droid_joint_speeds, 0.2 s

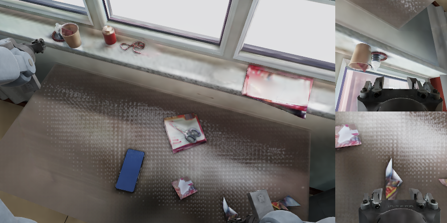R joints -104 -55 38 141 129 -7 26, 260 -199 65, 15 9 -98, 51 -86 0, 59. L joints 88 67 -1 -102 2 18 4, 558 630 315, 68 53 -51, -61 79 0, 50. Camera 123 1 916, 46 15 -87, 31 -95 0

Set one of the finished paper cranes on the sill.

[0.01, 0.01, -0.02, 0.01, -0.02, 0.00, 0.00, 0.42, 0.00, 0.00, 0.00, 0.00, 0.00, 0.00, 0.00, 0.52]
